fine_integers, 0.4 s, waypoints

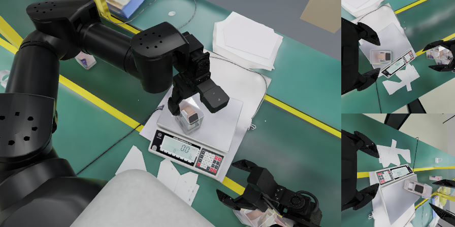R 325 -28 163, -18 60 -78, 96 28 0, 92. L 365 204 249, -2 -17 -99, -99 11 0, 84. Camera 154 34 884, 22 29 -93, 80 -61 0
32533,-2752,16341,-15230,-20395,-5364,9240,36474,20399,24884,20079,-22439,1698,8362

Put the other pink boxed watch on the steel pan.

32525,-2775,16330,-15239,-20398,-5375,9240,36574,20455,26575,20115,-22416,1735,8306
